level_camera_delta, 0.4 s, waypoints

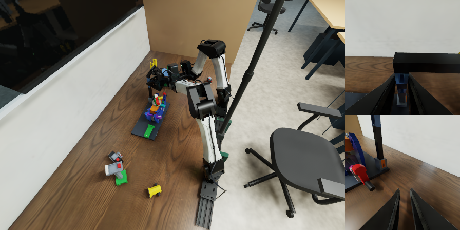R -43 718 859, -93 25 -28, -33 -20 92, 21. L -145 599 727, -93 25 28, 29 1 96, 24. Camera 782, 0 79 62, 100 0 0

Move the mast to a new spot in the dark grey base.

R500501500500500500499 L499500500500501499480
